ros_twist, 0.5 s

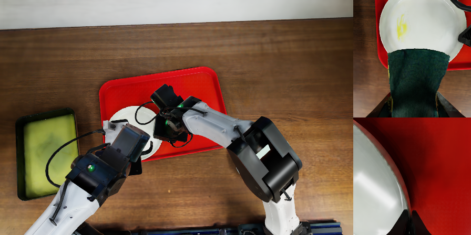R 310 52 25, 3 32 -95, -16 -93 -32, 4. L 216 152 167, 42 5 -90, 9 -100 -1, 36. Camera 27 26 909, 36 -2 -93, -5 -100 0

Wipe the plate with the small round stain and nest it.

right_twist: {linear: {x: 0.019, y: 0.014, z: 0.066}, angular: {x: 0.06, y: -0.06, z: 0.00}}
right_gripper: {position: 0.000}
left_twist: {linear: {x: 0.000, y: 0.000, z: 0.000}, angular: {x: 0.00, y: 0.00, z: 0.00}}
left_gripper: {position: 0.032}
